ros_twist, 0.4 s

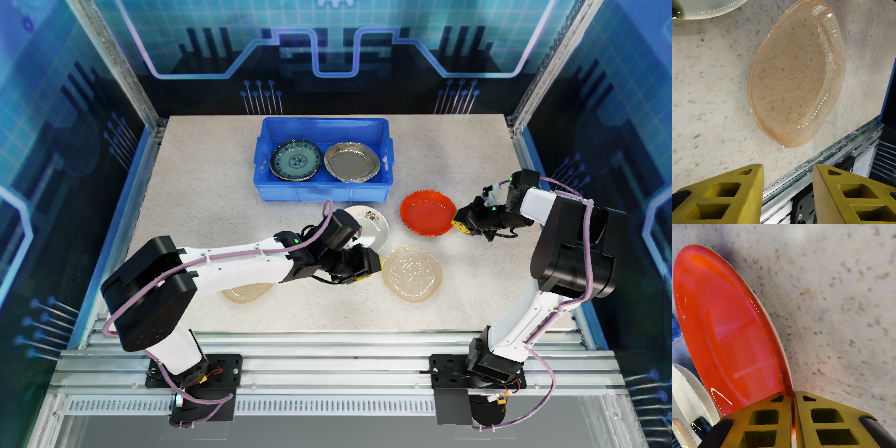R 362 -313 31, 33 55 -77, -39 -66 -64, 3. L 198 -81 93, 9 -70 -70, 7 -70 71, 28. Camera -113 0 846, 50 0 -87, 0 -100 0

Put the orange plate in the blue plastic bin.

right_twist: {linear: {x: 0.056, y: 0.023, z: 0.249}, angular: {x: 0.04, y: -0.23, z: -0.16}}
right_gripper: {position: 0.000}
left_twist: {linear: {x: 0.001, y: 0.000, z: -0.001}, angular: {x: 0.00, y: 0.00, z: 0.01}}
left_gripper: {position: 0.028}
